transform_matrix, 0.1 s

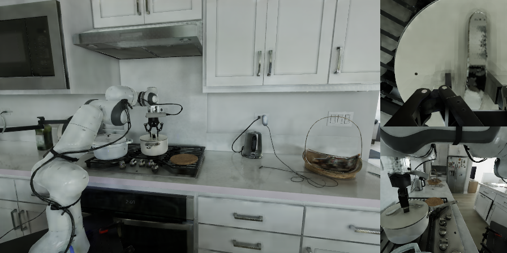R 566 443 174, 0 0 -100, -96 28 0, 45. Camera 47 -817 473, 55 82 -17, 83 -56 -1
matrix: -0.276 -0.961 -0.001 0.566 -0.961 0.276 -0.005 0.443 0.005 0.000 -1.000 0.174; gripper: 0.045

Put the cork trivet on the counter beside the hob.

matrix: -0.277 -0.961 -0.003 0.564 -0.961 0.277 -0.003 0.443 0.004 0.002 -1.000 0.176
